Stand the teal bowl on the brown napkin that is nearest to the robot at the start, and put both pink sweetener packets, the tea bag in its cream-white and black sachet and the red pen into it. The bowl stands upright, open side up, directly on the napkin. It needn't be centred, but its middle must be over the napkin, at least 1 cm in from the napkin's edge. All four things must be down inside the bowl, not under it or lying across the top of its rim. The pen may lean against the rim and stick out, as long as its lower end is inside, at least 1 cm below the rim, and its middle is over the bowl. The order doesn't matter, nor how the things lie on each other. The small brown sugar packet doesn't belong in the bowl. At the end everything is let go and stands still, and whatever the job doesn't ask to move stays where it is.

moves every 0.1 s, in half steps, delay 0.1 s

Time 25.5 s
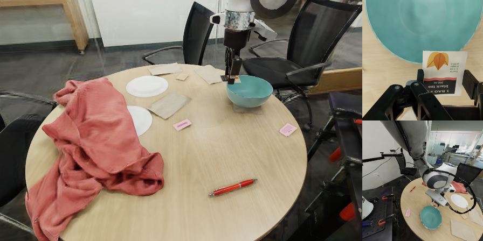C541 R544585410502600499500499400056e619443365

R582528527502478504490
R567548524503478506490
R552560524503478506490
R538568521504480504490
R519558515504484504490
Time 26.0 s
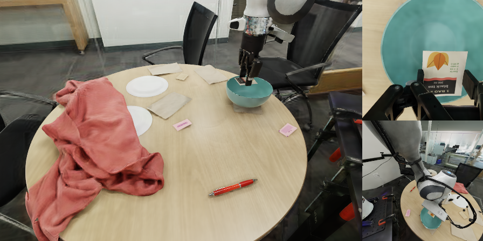C541 R559591414502600498512498401056e624442368

R505558513504490504490
R496554510506494505490
R493550510506494505490
R492548512504496504490
R489540512504498504490
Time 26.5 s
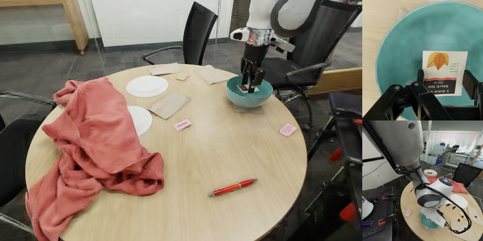C541 R562599415502600498517497401056e623446372

R486534512504498504490
R484532515507498504490
R484534515507496504490
R485534513506498503490
R483536512506498503490
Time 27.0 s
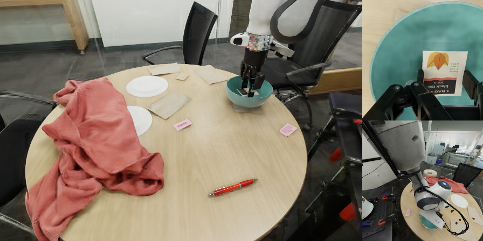C541 R563603415501600497517497402056e622449374

R485530513506498503514
R485524513506500503513
R485520513507500504513
R485516513507500504507
R486516512506500503500
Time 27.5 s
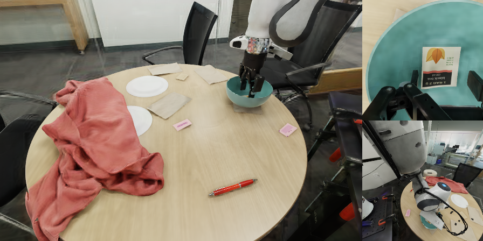C541 R563605415502600497518497402069e621450375

R486516512506500503500
R488514508
R492512506
R494506503
hold
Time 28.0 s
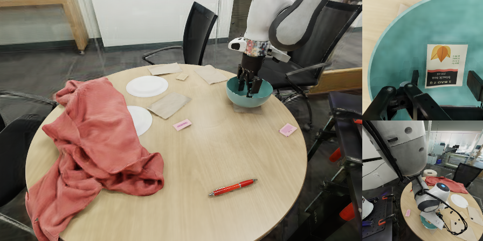C541 R561607416500600500518500402068e620452376

hold
hold
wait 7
R498466496
R493436493500496500500
R469404477500490500500
